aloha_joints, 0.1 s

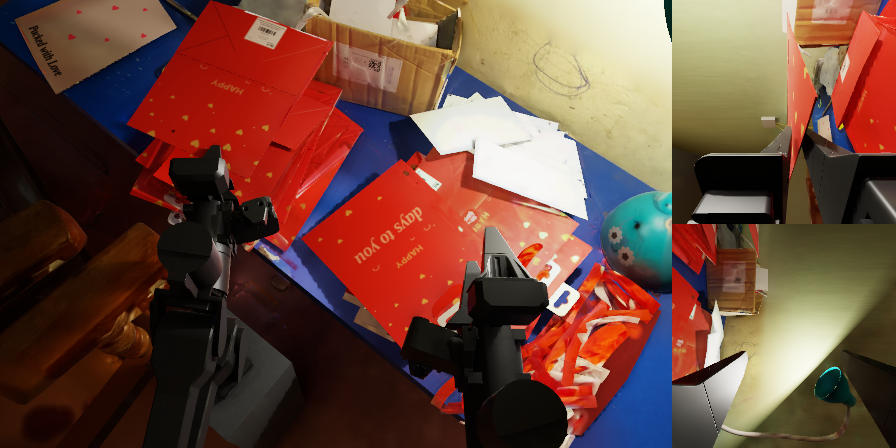R joints 54 53 36 16 16 -90, 243 21 307, 79 61 -2, 2 1 100, 84. L joints 31 4 9 -7 -9 90, 187 373 213, 77 64 -2, -2 -1 -100, 7. Camera -23 1 875, 32 26 -91, 63 -78 0
[0.534, 0.064, 0.159, -0.118, -0.156, 1.571, 0.08, 0.943, 0.920, 0.621, 0.279, 0.285, -1.565, 0.98]

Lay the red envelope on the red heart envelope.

[0.531, 0.088, 0.175, -0.192, -0.161, 1.598, 0.00, 0.943, 0.920, 0.621, 0.279, 0.285, -1.565, 0.97]
